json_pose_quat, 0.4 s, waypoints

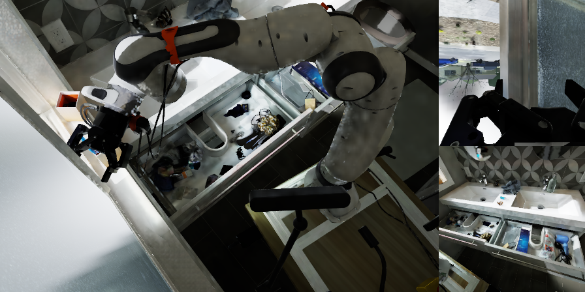R 234 682 327, -57 76 -32, -80 -60 1, 87. Camera -138 545 972, 39 -23 -89, -50 -87 1
{"arm": {"position": [0.234, 0.682, 0.327], "rotation": [0.260, -0.725, 0.367, 0.521], "gripper": 0.087}}

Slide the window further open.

{"arm": {"position": [0.209, 0.673, 0.323], "rotation": [0.260, -0.725, 0.356, 0.529], "gripper": 0.088}}
